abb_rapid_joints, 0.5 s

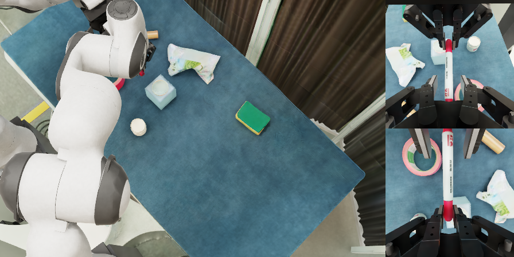R joints 35 20 9 -112 -4 131 -92, 449 164 167, 0 0 -100, 100 4 0, 14. L joints -51 -2 68 -140 -41 121 87, 444 263 185, 3 -61 -79, -100 -4 -1, 40. Camera 247 -359 1364, 17 22 -96, 79 -61 0
T_ROB_R: MoveAbsJ [34.7,19.6,8.7,-111.9,-4.0,130.9,-92.1], vmax, fine, tool0;
T_ROB_R: g_MoveTo 14.4;
T_ROB_L: MoveAbsJ [-51.0,-1.9,68.1,-139.9,-41.4,120.8,87.4], vmax, fine, tool0;
T_ROB_L: g_MoveTo 39.5;

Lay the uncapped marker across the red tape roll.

T_ROB_R: MoveAbsJ [34.8,19.4,8.5,-112.0,-4.0,130.8,-92.1], vmax, fine, tool0;
T_ROB_R: g_MoveTo 0.0;
T_ROB_L: MoveAbsJ [-51.4,3.5,67.2,-140.2,-48.2,119.9,91.7], vmax, fine, tool0;
T_ROB_L: g_MoveTo 33.7;
